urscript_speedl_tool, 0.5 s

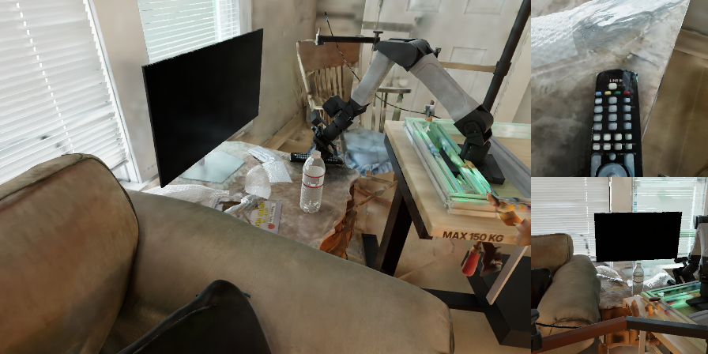R 209 622 1087, -65 76 4, 9 1 100, 73. Camera 638, 0 55 84, 100 0 0

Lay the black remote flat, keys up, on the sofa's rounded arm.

speedl(in_tool([0.001, -0.001, 0.000, 0.00, 0.00, 0.00]), a=5)
rq_move(0)
